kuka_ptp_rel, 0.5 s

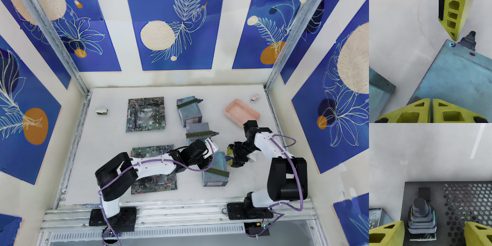R joints -1 86 51 -57 -25 89, 230 -241 72, -4 44 -90, -100 0 4, 47. L joints -61 107 65 3 0 1, 241 -141 104, 37 -67 -64, -88 -48 0, 0. Camera -131 5 1002, 53 -3 -85, -4 -100 1

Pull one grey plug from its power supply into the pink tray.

R: PTP_REL {A1 0.97, A2 0.85, A3 -1.72, A4 3.02, A5 -0.11, A6 0.81}
R: GRIP(45.8)
L: PTP_REL {A1 0.01, A2 1.04, A3 0.36, A4 -0.41, A5 -0.01, A6 -0.13}
